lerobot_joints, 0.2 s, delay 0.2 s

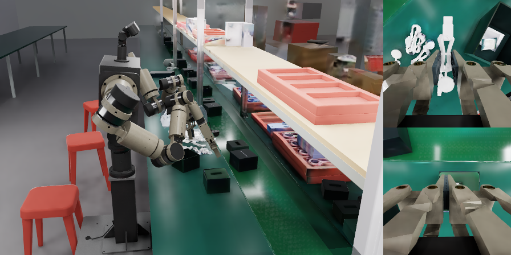R joints 148 -102 41 98 15 -123 -123, 431 -238 157, 44 0 -90, 0 -100 0, 0. L joints -122 -117 157 -99 -8 122 -39, 355 86 125, 18 -13 -98, -59 -81 0, 15. Camera 93 -1769 858, 13 93 -34, 99 -14 0
{"right_j1.pos": 148.2, "right_j2.pos": -102.3, "right_j3.pos": 40.9, "right_j4.pos": 97.9, "right_j5.pos": 14.9, "right_j6.pos": -123.3, "right_j7.pos": -122.5, "right_grip.pos": 0, "left_j1.pos": -121.6, "left_j2.pos": -117.2, "left_j3.pos": 156.5, "left_j4.pos": -98.6, "left_j5.pos": -8.2, "left_j6.pos": 121.9, "left_j7.pos": -38.8, "left_grip.pos": 19}

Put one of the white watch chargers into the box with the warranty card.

{"right_j1.pos": 148.2, "right_j2.pos": -102.3, "right_j3.pos": 40.9, "right_j4.pos": 97.9, "right_j5.pos": 14.9, "right_j6.pos": -123.3, "right_j7.pos": -122.5, "right_grip.pos": 0, "left_j1.pos": -122.7, "left_j2.pos": -117.6, "left_j3.pos": 157.0, "left_j4.pos": -96.2, "left_j5.pos": -10.5, "left_j6.pos": 119.7, "left_j7.pos": -33.7, "left_grip.pos": 13}
